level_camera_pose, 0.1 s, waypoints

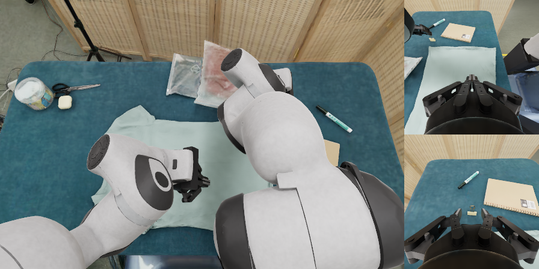R 286 783 394, 65 76 -5, -6 -2 -100, 52. L 7 707 137, 58 81 -1, -2 0 -100, 1. Camera 853, 0 93 36, 100 0 0
R572696349565576495494498400052 L502677284558581499498500400001

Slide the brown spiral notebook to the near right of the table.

R573693346556583503516492402052 L502677284558582498498500400000
